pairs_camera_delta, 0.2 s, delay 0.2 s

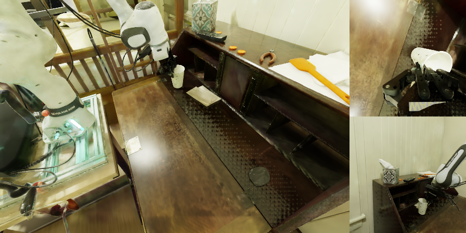R -13 -232 790, 28 48 83, 63 -75 22, 8. Camera 526, -8 -69 -72

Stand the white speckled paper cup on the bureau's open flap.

position x=-44 y=+49 z=-47 rotation rx=-1.9 ry=-0.9 rz=-0.9 grip=-1
